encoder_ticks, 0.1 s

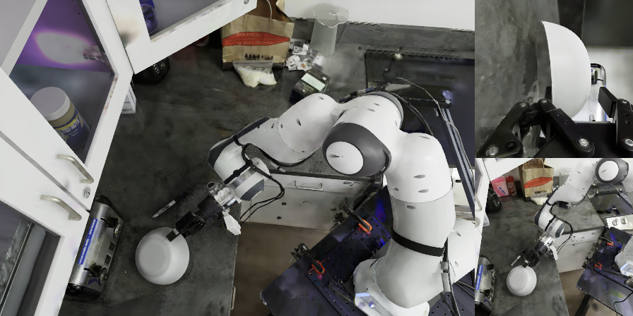R joints -10 43 29 -122 95 124 -76, 473 391 96, 2 98 -21, 0 21 98, 64. Camera 151 417 1152, 35 -29 -89, -64 -77 0
1938,2536,2378,655,3125,3464,1187,64

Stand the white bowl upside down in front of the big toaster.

2017,2466,2361,635,3097,3634,1274,84
